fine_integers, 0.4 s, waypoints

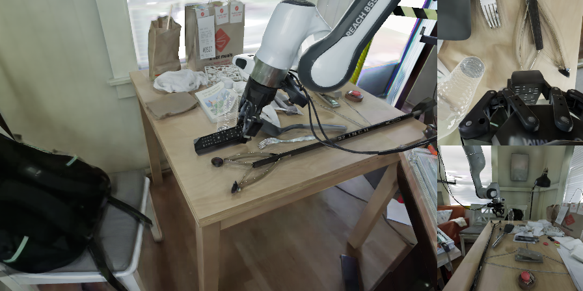R 556 -141 104, 26 7 -96, -35 94 -3, 55. Camera 476 466 557, 18 -75 -63, -97 -25 2
55627,-14085,10430,-5213,28267,301,5486

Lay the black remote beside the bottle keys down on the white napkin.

55749,-14570,12930,-9809,29417,-294,1456
